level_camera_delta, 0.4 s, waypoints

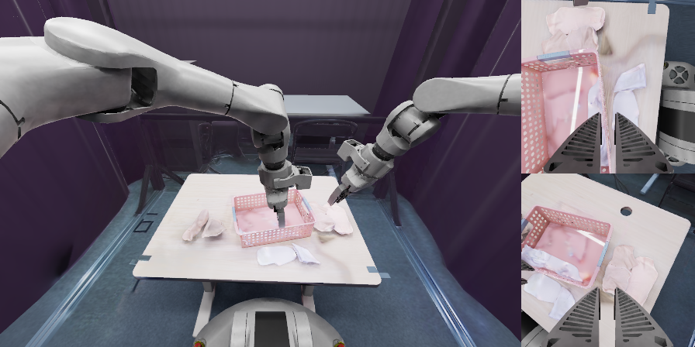R 251 471 548, -23 93 30, 87 5 50, 24. L 65 511 492, 12 99 11, 9 10 -99, 23. Base. Camera 642, 0 55 84, 100 0 0

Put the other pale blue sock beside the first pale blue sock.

R500500500500500500501 L453504538507492500505 B500500500
